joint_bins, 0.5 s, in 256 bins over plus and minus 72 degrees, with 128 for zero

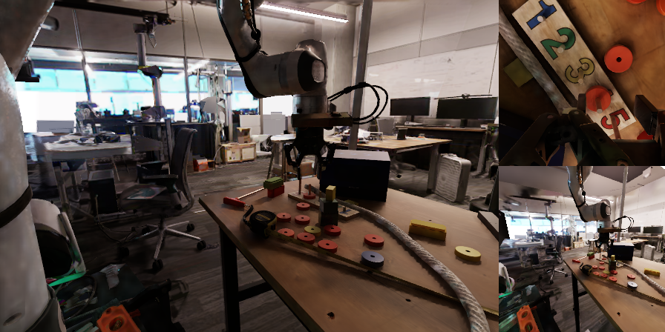R joints 7 26 3 -105 -3 131 -34, 638 115 84, 1 -2 -100, -72 69 -2, 48. Camera 65 -296 269, 64 74 -22, 76 -65 -2

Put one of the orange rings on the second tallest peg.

136 130 119 117 132 141 182 149
